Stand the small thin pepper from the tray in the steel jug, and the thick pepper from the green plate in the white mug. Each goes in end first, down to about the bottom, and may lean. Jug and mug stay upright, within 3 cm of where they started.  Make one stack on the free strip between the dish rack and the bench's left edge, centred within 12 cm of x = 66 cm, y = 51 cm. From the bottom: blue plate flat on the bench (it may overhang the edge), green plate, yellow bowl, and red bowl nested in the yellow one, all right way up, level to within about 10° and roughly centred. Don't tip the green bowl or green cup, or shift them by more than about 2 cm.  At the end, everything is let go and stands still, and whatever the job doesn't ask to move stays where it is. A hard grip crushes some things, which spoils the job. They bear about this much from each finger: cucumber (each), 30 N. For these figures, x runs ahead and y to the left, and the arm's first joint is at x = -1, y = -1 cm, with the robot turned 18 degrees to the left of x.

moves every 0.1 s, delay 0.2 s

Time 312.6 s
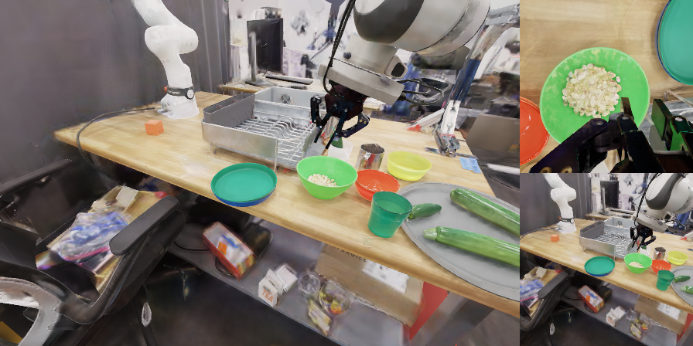C532 R541558376475596510415473545026e606426291

R536496512501496501500
R527496510500496502500
R529496509501496502500
R531495509501496502500
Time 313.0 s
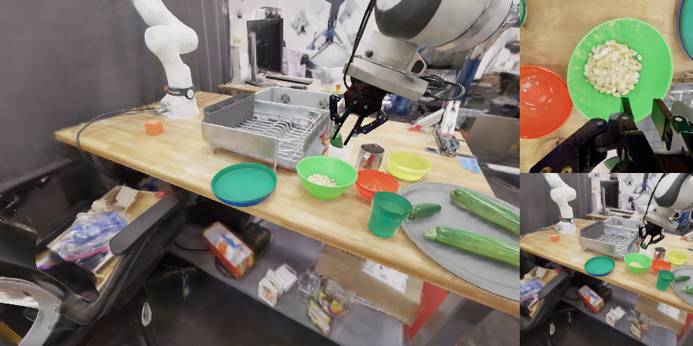C532 R553557380476597510414474543026e611425291

R536495510501496502500
R528495508501497502500
R530495508501497502500
R532495508501496502500
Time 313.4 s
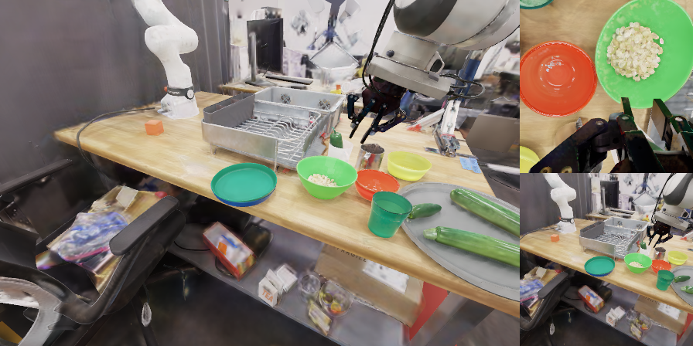C532 R564557382476597510413474541026e615423291

R537496508502496502500
R529496507502496502500
R531496507502497502500
R532497508501497502500
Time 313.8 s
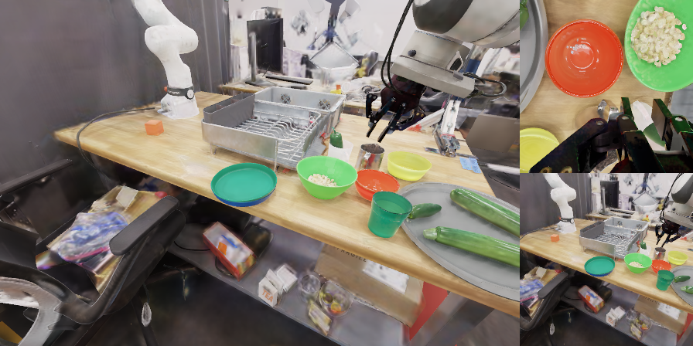C532 R576557384476597510412475539026e619422291

R536497509501497502500
R528497508501497502500
R531498510502498502500
R533499510502498503500
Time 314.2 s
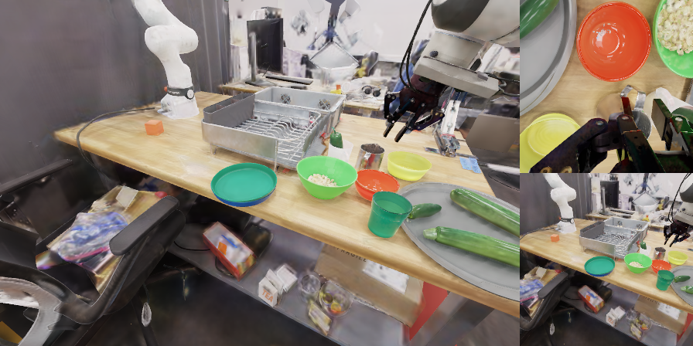C532 R587558385477597509411475538026e623421291

R538500512502498503500
R530499511502498502500
R531500512
R532501513
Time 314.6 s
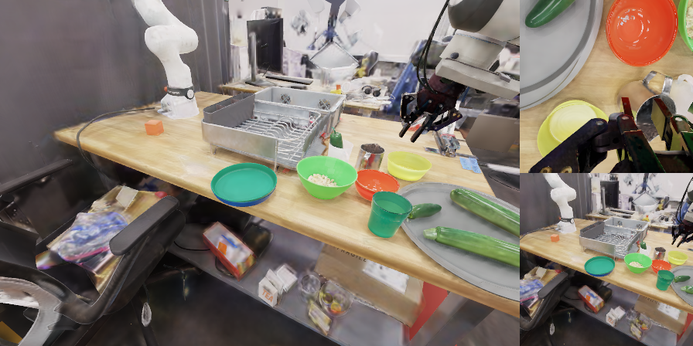C532 R599558386476597509411474537026e627421292

R538503514
R531503513
R533506515
R534509517
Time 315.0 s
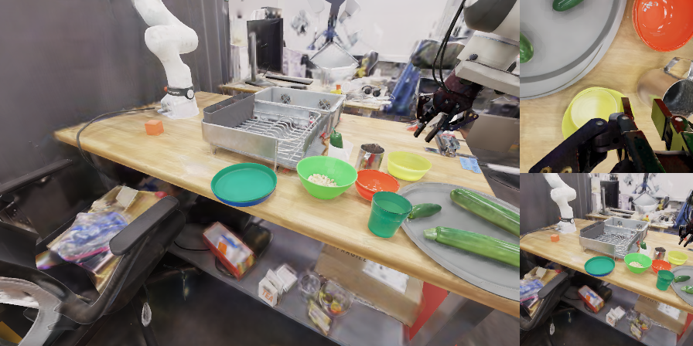C532 R610559387476597509411474537026e631421293

R538512520
R530512520
R531517523
R530520525
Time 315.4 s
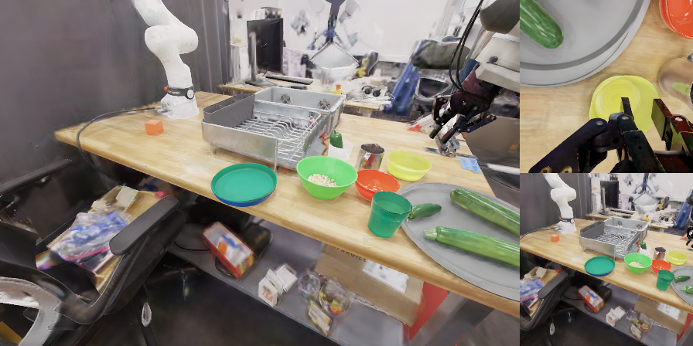C532 R621561388476597509411475537026e634422294

R531523526
R527521526
R519523525
R510524524
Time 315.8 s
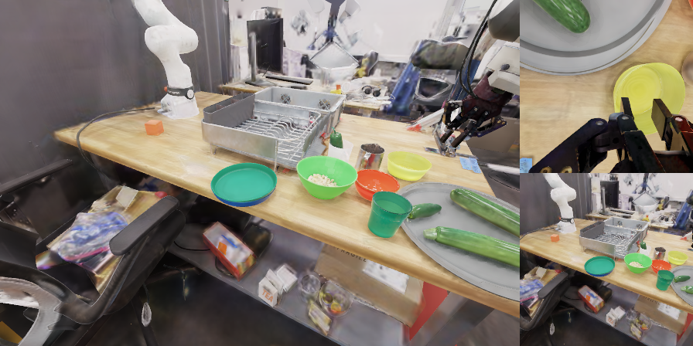C532 R630565390476597509411475537026e637424297

R504524522
R502523521
R502520521502500502500
R502517521503500502500
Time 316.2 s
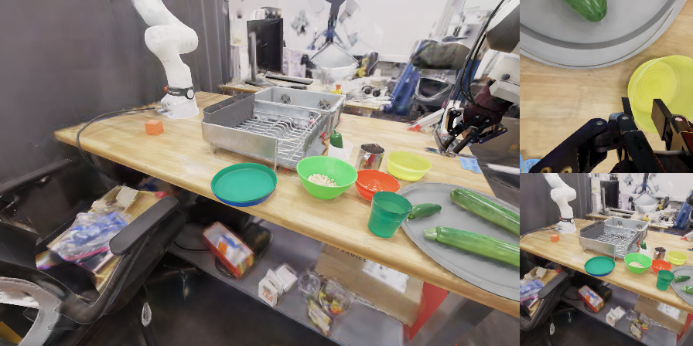C532 R633570391476597508411475537026e639428301

R501516521503500502500
R499515520504499501500
R498516520504499501500
R498514519504500501500
